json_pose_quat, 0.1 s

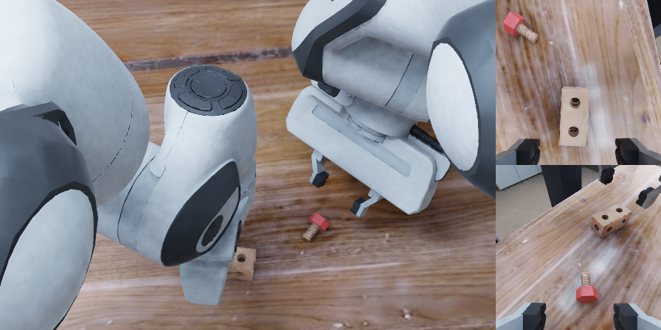R 479 -153 65, -37 39 -84, 75 66 -3, 51. L 422 4 70, -1 1 -100, -97 22 1, 58. Camera -19 16 893, 55 -6 -83, -11 -99 0
{"right": {"position": [0.479, -0.153, 0.065], "rotation": [0.260, -0.399, -0.873, -0.103], "gripper": 0.051}, "left": {"position": [0.422, 0.004, 0.070], "rotation": [0.001, 0.623, -0.782, -0.005], "gripper": 0.058}}

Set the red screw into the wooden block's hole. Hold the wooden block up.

{"right": {"position": [0.483, -0.149, 0.059], "rotation": [0.275, -0.379, -0.875, -0.121], "gripper": 0.052}, "left": {"position": [0.428, -0.001, 0.062], "rotation": [0.000, 0.605, -0.796, 0.001], "gripper": 0.060}}
